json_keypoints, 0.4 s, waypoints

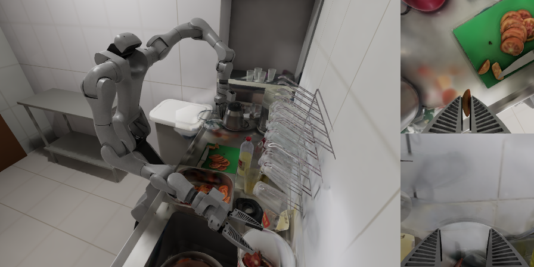R 711 -420 220, 96 -20 -19, -20 -98 1, 80. L 390 338 221, 0 0 -100, -49 -87 0, 13. Camera 656 -802 878, -28 77 -56, 94 34 0
{"right": {"points": [595.2, -396.2, 242.9, 720.4, -371.0, 219.3, 700.8, -468.6, 220.7]}, "left": {"points": [389.8, 338.7, 340.7, 381.7, 323.9, 220.7, 397.8, 352.7, 220.6]}}

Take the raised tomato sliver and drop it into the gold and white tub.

{"right": {"points": [556.0, -389.3, 242.5, 681.2, -364.0, 217.7, 660.9, -462.4, 218.3]}, "left": {"points": [389.3, 339.0, 340.7, 381.4, 324.3, 220.8, 397.4, 352.8, 220.7]}}
